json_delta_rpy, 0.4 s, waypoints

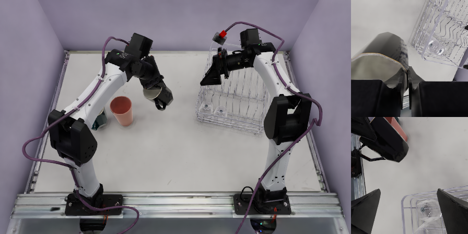R 421 -103 228, 8 92 -38, 81 -28 -51, 88. L 383 59 232, 44 -39 -81, 17 -85 50, 5. Camera -165 16 968, 49 -1 -87, 0 -100 1

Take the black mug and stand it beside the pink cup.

{"right": {"position": {"x": -26.3, "y": -8.5, "z": -30.1}, "rotation": {"roll": -13.9, "pitch": -9.7, "yaw": 12.2}}, "left": {"position": {"x": -18.8, "y": 18.7, "z": -74.9}, "rotation": {"roll": 22.1, "pitch": 7.0, "yaw": -7.0}, "grip": 0.00}}
